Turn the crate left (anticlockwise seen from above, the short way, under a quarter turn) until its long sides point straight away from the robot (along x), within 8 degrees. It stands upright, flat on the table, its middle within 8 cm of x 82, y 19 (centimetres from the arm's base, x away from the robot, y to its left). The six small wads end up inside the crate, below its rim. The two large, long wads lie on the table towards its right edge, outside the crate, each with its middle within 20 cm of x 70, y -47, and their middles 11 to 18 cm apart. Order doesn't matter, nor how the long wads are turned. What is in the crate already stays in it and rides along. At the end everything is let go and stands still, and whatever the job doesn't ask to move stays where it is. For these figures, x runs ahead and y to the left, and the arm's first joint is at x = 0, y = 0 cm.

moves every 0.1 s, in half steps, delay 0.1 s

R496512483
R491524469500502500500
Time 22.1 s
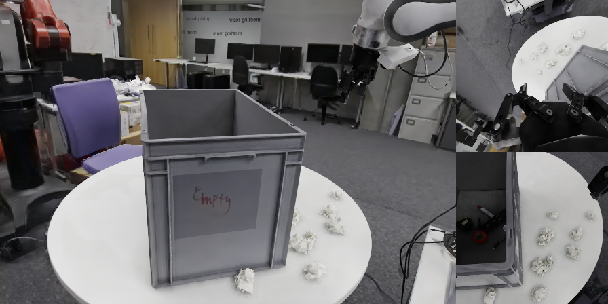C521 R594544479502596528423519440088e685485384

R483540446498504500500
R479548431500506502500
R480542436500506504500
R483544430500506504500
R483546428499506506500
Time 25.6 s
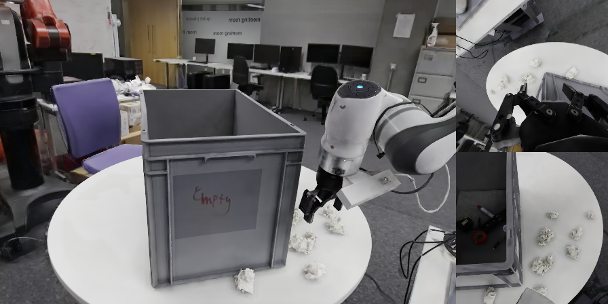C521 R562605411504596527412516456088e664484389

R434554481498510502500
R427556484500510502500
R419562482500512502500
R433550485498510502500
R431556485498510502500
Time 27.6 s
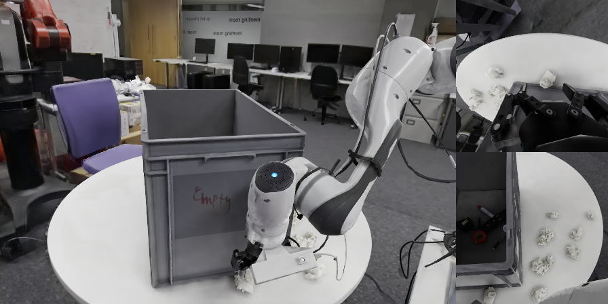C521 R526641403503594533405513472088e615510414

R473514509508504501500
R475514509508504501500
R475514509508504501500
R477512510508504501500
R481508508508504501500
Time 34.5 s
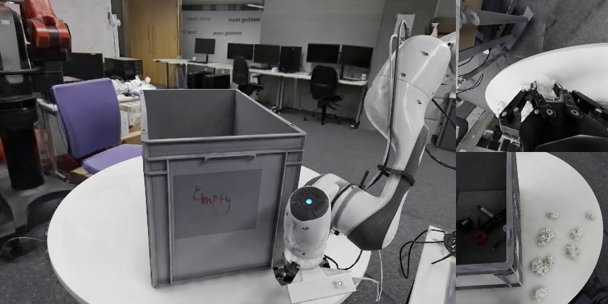C521 R554650402516592535403521489045e620504410

R504522517504502500490
R500516516
R497510514
R493508513506500503490
R493508513
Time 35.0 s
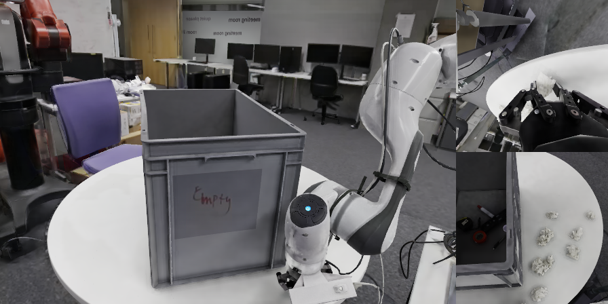C521 R557655403518592534403522491045e618506411

R492508515
R492508515506500503490
R491504513
R489498511506500505490
R485494511506498505490
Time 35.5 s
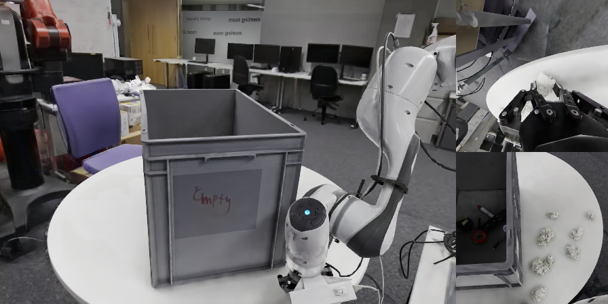C521 R558658404519592533403523492045e617507412

R485492511506498505490
R485490511506498505490
R485490512506498505490
R487492511506498503490
R489492509
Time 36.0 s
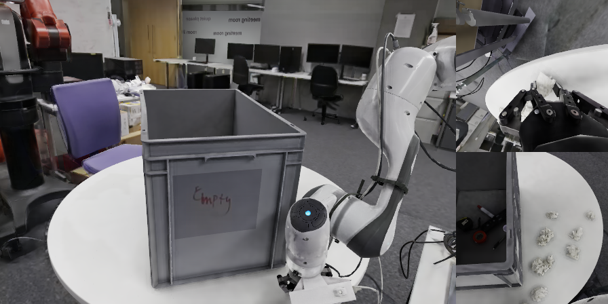C521 R557658404518592534403522492045e617508412

R493492505
R496494504
R500496504
R502496502
R504498502
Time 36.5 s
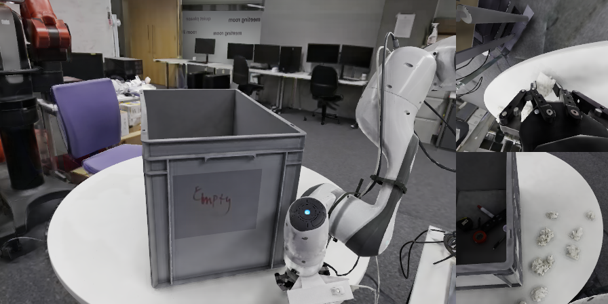C521 R556657405517592535403521492045e617508412

hold
hold
hold
hold
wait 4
R500498500500500500520
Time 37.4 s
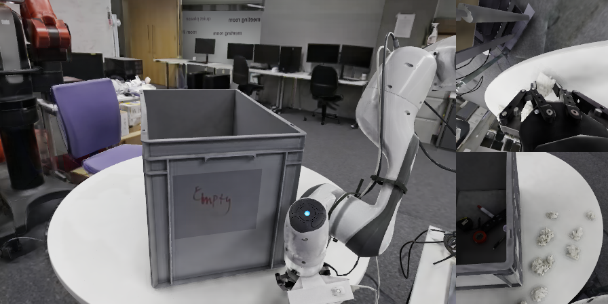C521 R556657405517592536403522492045e617508412

R500498500500500500520
R500498500500500500520
R500498500500500500513
hold
hold
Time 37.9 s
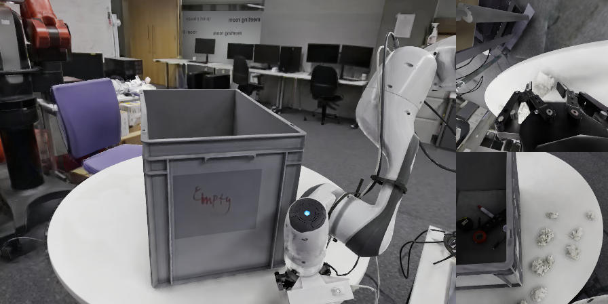C521 R556657406517592536403522492065e617508412

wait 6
R500488498498494500500
R496474498498486500500
R496450496496472500500
R499432494494462499500
R508416501492452497523
R517408506490448499523
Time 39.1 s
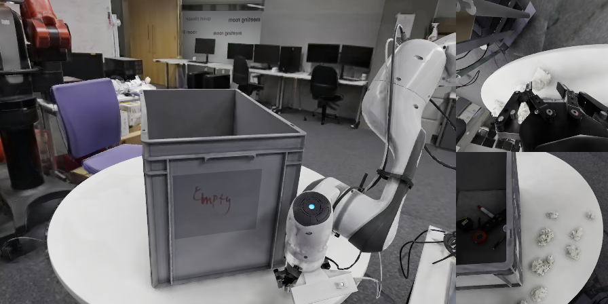C521 R554653404514592537404521483065e619505411

R530412517488444499520
R542418524486442497510
R554432538486442497500
R562440545488442497500
R569452553488442497500
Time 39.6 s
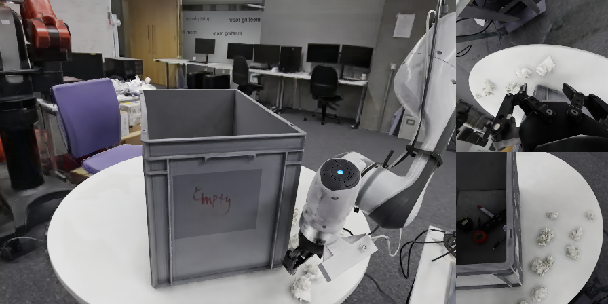C521 R556636408502593536417521448088e636493407

R571460557488442495500
R568468565490442495500
R563474571490442495500
R555480576490442495500
R546486581490442495500
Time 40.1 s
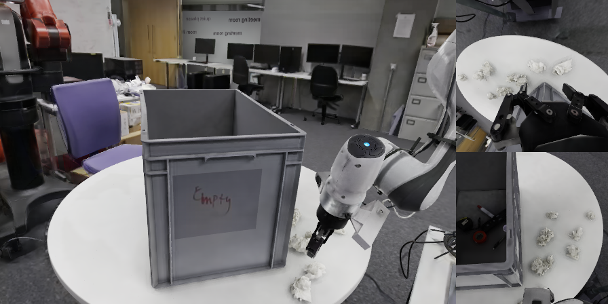C521 R566631418496595530438521424088e650486403

R536490584491442493500
R527496585491442493500
R519500586491442491500
R513506586491442491500
R507510585491442491500
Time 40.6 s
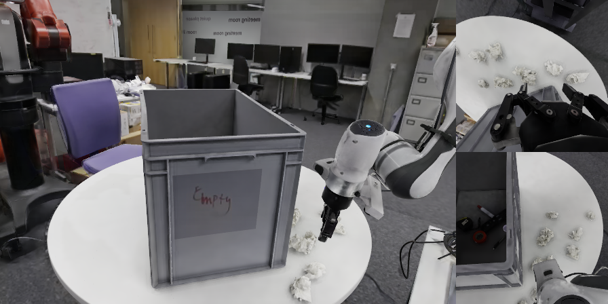C521 R573629435493597523473521406088e656485403

R501518585491442493500
R496526582489444493500
R489530583489444491500
R484536579487444491500
R480540576487444491500
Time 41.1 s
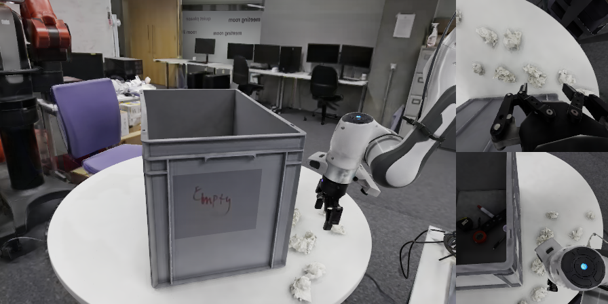C521 R576631449495598517509517402088e654486408

R482534554488460495500
R483538549488462495500
R484538541489462493500
R486534537488466495500
R485534531488468495500
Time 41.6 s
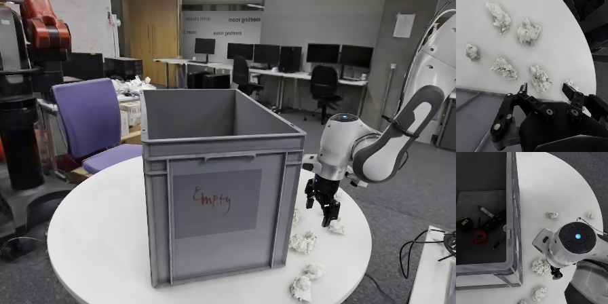C521 R575636458496599510535511407088e649489417

R483532524488472495500
R484532518488474497500
R482530516488478497500
R485522512490484499500
R485522512490486499500
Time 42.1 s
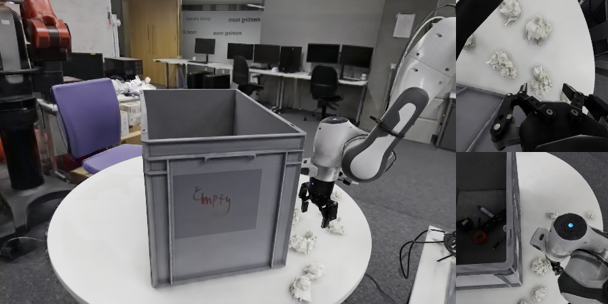C521 R575640461499600505550505414088e646492423

R485522511490484499500
R487522511490484499500
R487518511492488499500
R489514509492492501500
R489510509494496501500
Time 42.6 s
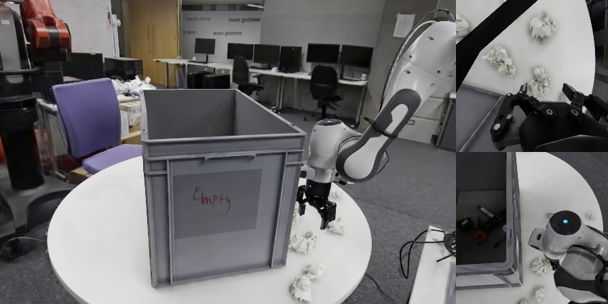C521 R574643461501600502557501418088e645493426

R489508509496498502500
R491506509
R491506507
R493506507
R495504506
